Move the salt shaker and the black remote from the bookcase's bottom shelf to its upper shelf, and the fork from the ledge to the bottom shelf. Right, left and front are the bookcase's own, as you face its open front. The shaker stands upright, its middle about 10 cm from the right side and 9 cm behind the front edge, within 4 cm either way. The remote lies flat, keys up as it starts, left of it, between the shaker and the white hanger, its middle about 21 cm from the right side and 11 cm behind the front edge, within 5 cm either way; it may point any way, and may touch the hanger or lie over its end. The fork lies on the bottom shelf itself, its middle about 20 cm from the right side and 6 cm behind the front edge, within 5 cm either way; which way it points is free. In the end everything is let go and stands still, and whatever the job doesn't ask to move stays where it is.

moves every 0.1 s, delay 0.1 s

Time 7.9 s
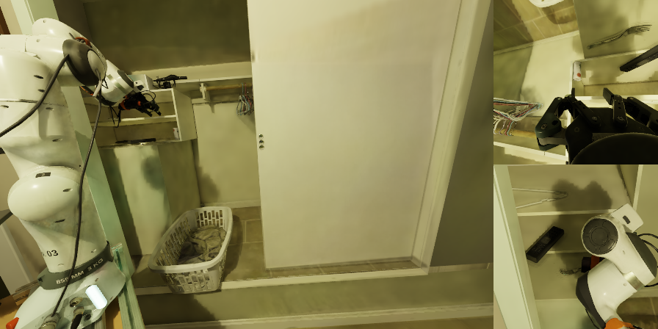C513 R351470520521561576403502525068e377451361

R500526527507517498500
R500530532507519498500
R500533536508520498500
R499535538508520498500
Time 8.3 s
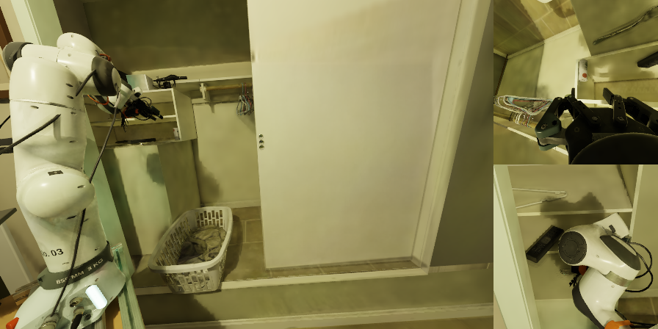C513 R353477527542552574412504546068e380456373

R498527530505514500500
R497525528505513500500
R499520526505513499500
R499518524505513498500
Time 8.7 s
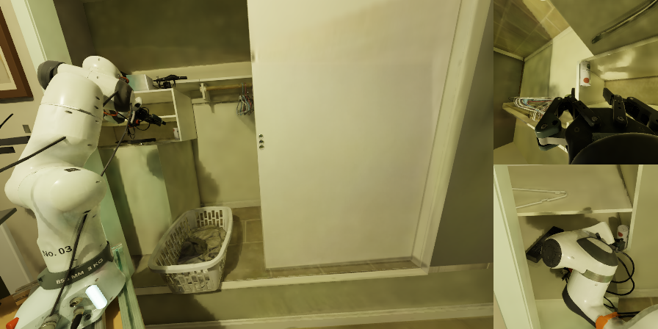C513 R354485534555546569421502561068e378463385

R496516519503508499500
R495515517502506499500
R497512515501506499500
R498510514501506499500
